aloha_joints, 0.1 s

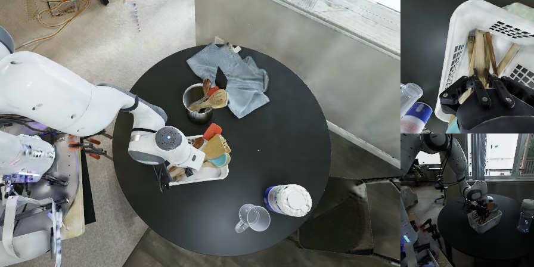R joints -4 41 -9 -119 8 165 -28, 565 -153 80, 5 -9 -99, -20 98 -10, 22. Camera 593 -284 938, 7 28 -96, 97 -23 0
[-0.071, 0.713, -0.150, -2.086, 0.143, 2.874, -0.497, 0.25]

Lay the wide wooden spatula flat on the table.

[-0.068, 0.704, -0.152, -2.094, 0.144, 2.873, -0.495, 0.00]
